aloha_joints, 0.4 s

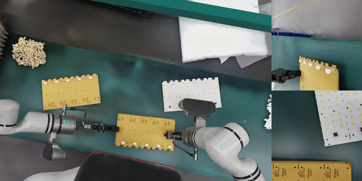R joints 7 108 -118 -116 -142 -98 216, 171 -138 10, -3 22 -97, 11 -97 -23, 0. L joints -20 -73 174 90 -8 27 70, 153 72 34, 9 -83 -54, -6 54 -84, 34. Camera 161 -8 849, 16 3 -99, 19 -98 0
[-0.346, -1.273, 3.036, 1.566, -0.142, 0.474, 1.228, 0.53, 0.124, 1.888, -2.059, -2.027, -2.475, -1.710, 3.773, 0.00]

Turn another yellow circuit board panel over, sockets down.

[-0.356, -1.308, 3.031, 1.577, -0.144, 0.427, 1.225, 0.55, 0.124, 1.888, -2.058, -2.024, -2.475, -1.708, 3.773, 0.00]
